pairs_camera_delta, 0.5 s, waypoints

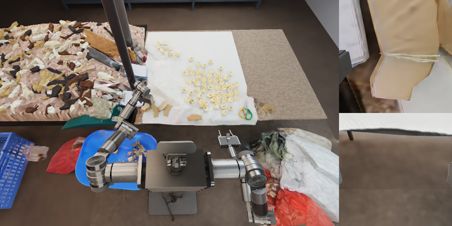R 453 154 1399, -1 -62 78, 100 -3 -1, 80. L -196 -79 1406, 5 36 93, 95 29 -16, 77. Camera 1518, 0 -47 -88

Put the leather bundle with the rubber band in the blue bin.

R: rotation rx=+0.1 ry=-0.1 rz=+0.0 grip=-1 | L: position x=+3 y=+13 z=+26 grip=-2
